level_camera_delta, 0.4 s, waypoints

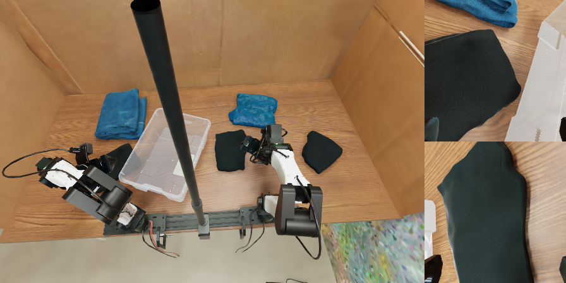R 159 829 465, -35 81 48, 82 51 -27, 92. L -439 782 381, 25 70 67, 90 -43 10, 92. Camera 926, -1 85 52, 100 1 0

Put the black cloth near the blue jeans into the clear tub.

R489508520472487509500 L429525493470495488500
